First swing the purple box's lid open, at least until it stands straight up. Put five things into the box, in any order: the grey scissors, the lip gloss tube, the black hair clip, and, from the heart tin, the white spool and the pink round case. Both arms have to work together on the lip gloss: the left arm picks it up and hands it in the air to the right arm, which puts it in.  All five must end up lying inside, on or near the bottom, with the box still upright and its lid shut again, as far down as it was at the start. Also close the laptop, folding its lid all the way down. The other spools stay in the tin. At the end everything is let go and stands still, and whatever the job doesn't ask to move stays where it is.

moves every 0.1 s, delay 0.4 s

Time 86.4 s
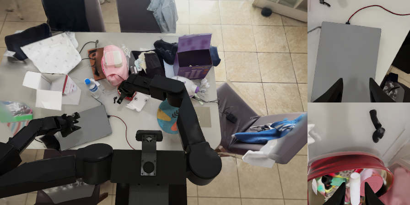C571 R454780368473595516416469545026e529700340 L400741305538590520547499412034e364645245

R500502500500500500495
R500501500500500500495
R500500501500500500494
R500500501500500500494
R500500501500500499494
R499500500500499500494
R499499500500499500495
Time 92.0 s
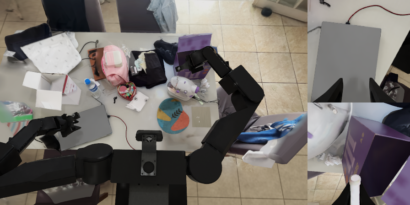C571 R558730388505595530466473590011e604674322 L400741305538590520547499412034e364645245

R509510529500506499500
R507504528501506500500
R507504523500505500500
R505503518500504501500
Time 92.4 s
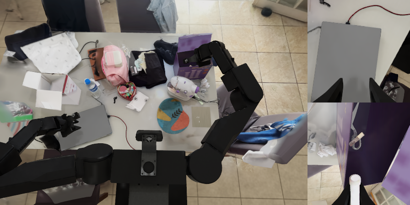C571 R569731398509595531476471593011e602674324 L400741305538590520547499412034e364645245

R503501515501504501500
R504498512501503500500e488488505
R504498510e488487505
R506496509501502498500
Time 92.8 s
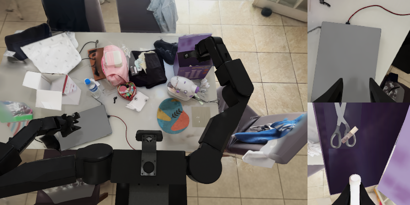C571 R572736408512594530481472594011e594674329 L400741305538590520547499412034e364645245

R503497509
R503499508
R503499508501502499500
R502497508
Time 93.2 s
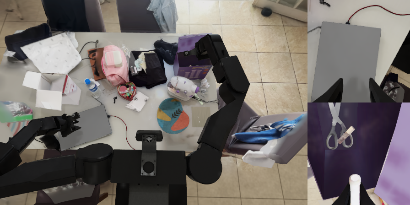C571 R573737412512595530484472595011e589672332 L400741305538590520547499412034e364645245

R501496506e492492502
R501495503e496492501
R503493502
R501494502
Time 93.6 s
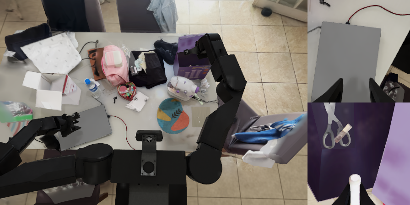C571 R574738414513595530485472595011e586672334 L400741305538590520547499412034e364645245

R501495502
R500495502
R500495501
R500497501
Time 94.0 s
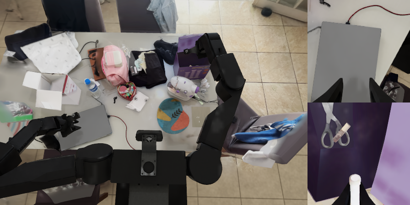C571 R574738415514594530486472595011e584670334 L400741305538590520547499412034e364645245

hold
hold
hold
R500506502
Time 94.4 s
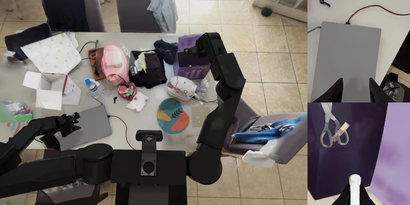C571 R574737415514594530486472595011e584670334 L400741305538590520547499412034e364645245

R499513503
R500527505
R497539506499501500500
R497539500
R500541497497501499500
R503539501
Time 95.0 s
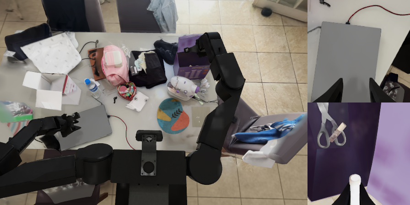C571 R574737418513594533486469594011e583670335 L400741305538590520547499412034e364645245

R502533498
R500536494497500498500
R500535495
R502539494
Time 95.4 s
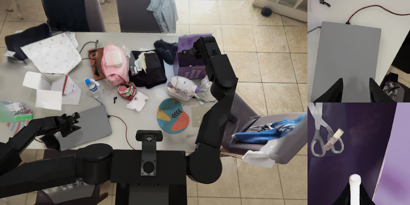C571 R573748420512593534487468594011e578675337 L400741305538590520547499412034e364645245

R500542492497500499500
R500539494
R500535495
R501529494
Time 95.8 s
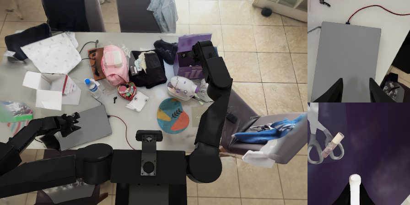C571 R573758421513593534487468594011e575681339 L400741305538590520547499412034e364645245

R501525495
R501521497
R501521496
R501520495
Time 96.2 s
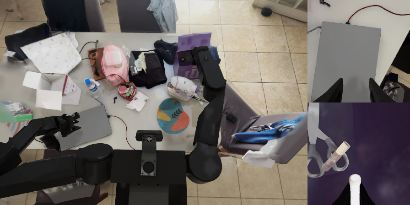C571 R573768420513593533487468594011e571687340 L400741305538590520547499412034e364645245

R502519495
R502515495
R501515495
R501516495
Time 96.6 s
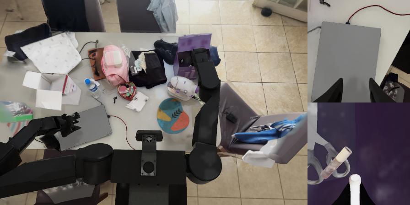C571 R573773421513593533487468594011e566690341 L400741305538590520547499412034e364645245

R501518495
R500516494498500499514
R501512494498501499512
R502509494499501499508
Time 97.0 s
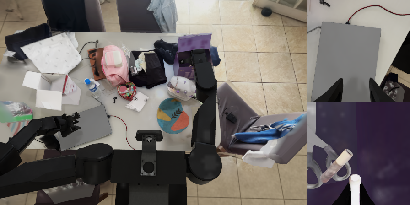C571 R573775421513593533487468594011e562692341 L400741305538590520547499412034e364645245

R502509495e504505499
R496510494498498502500e502505499
R499508495
R502507495
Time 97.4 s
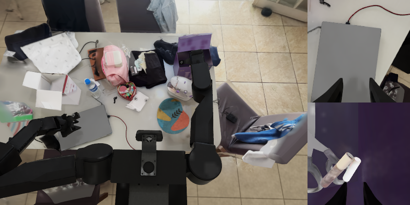C571 R573777421515593533487469594022e559694342 L400741305538590520547499412034e364645245

R500506496
R499504497
R501502499
hold
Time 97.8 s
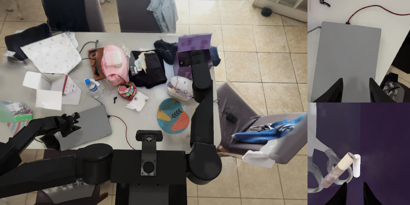C571 R573778421514593533486469594022e559694342 L400741305538590520547499412034e364645245

R502501500
R502500500
hold
hold
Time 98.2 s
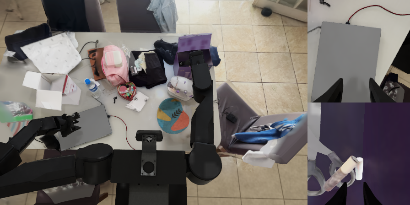C571 R572779420513594532486470594022e559694342 L400741305538590520547499412034e364645245

hold
R499494500
R499489499
R499477499
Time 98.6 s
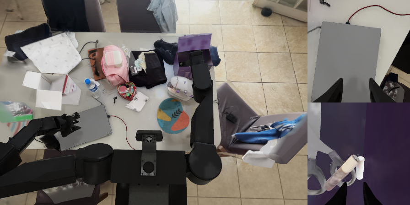C571 R573779420514594532486470594022e560694341 L400741305538590520547499412034e364645245

R497464502
R494453506502498503500
R492452506502498503500
R491450505503499502500
R493446504503499501500
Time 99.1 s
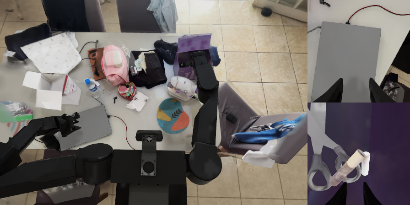C571 R575778417517594530487472595022e567692340 L400741305538590520547499412034e364645245

R495438501504498502500
R495434498505498502500
R493441484504500504500
R490448473503501505500e549493475
